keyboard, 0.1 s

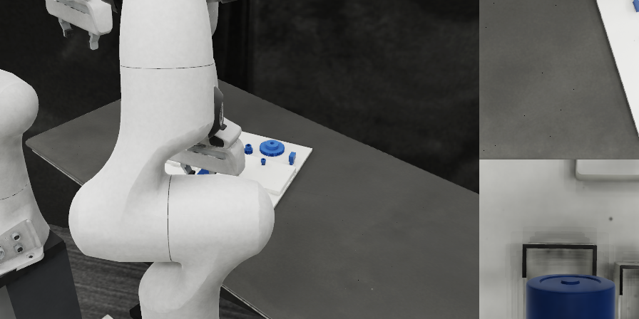R -88 771 1056, 0 100 -1, 91 0 -41, 32. L -357 535 1262, -4 100 -3, 73 1 -68, 78. Camera 840, 0 57 82, 100 0 0

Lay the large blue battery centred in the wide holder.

R> f2 x32
